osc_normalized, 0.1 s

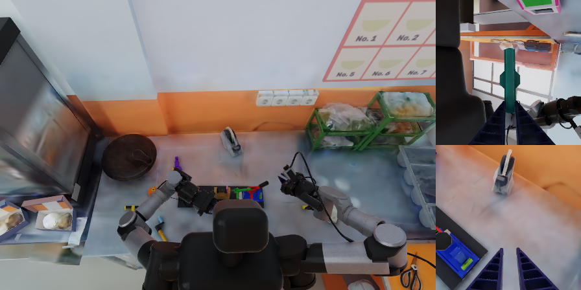R 394 -290 216, 72 38 -58, 57 -80 19, 19. L 230 0 178, -53 -82 -23, 85 -53 -7, 13. Camera -100 49 1320, 53 -3 -85, -5 -100 1

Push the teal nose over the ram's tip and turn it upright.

[0.000, 0.000, 0.000, 0.000, 0.000, 0.000, 0.64, 0.012, 0.025, 0.017, -0.131, -0.124, 0.067, 1.00]
